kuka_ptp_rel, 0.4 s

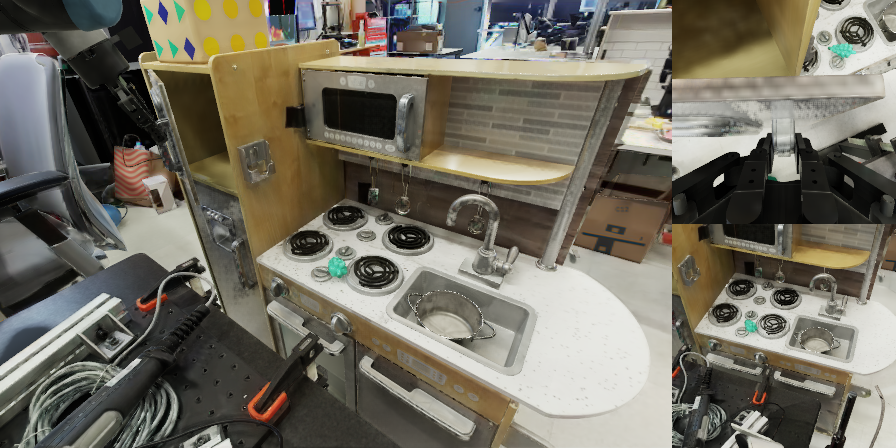R joints -148 -78 112 -136 -108 51, 441 348 405, 33 -15 -93, -36 -93 2, 18. Camera 196 -323 578, 62 57 -54, 65 -76 -5

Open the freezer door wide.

PTP_REL {A1 0.08, A2 0.41, A3 -1.93, A4 4.33, A5 0.66, A6 1.75}
GRIP(0.4)
